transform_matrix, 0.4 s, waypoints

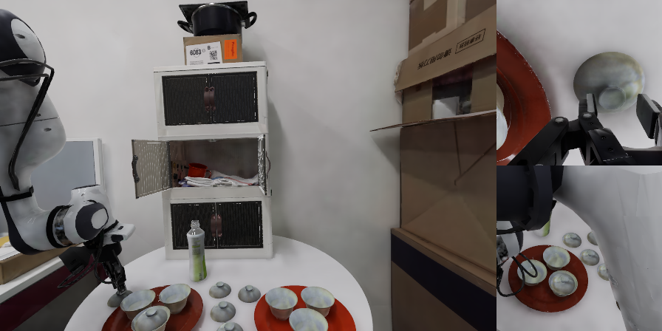R 477 261 41, 18 -7 -98, 31 95 -1, 41. Camera 25 -382 459, 92 37 -6, 37 -93 -4
matrix: -0.934 0.305 0.184 0.477 0.297 0.952 -0.070 0.261 -0.197 -0.011 -0.980 0.041; gripper: 0.041

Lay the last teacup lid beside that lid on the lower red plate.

matrix: -0.932 0.319 0.171 0.471 0.314 0.948 -0.059 0.247 -0.181 -0.001 -0.984 0.099; gripper: 0.045
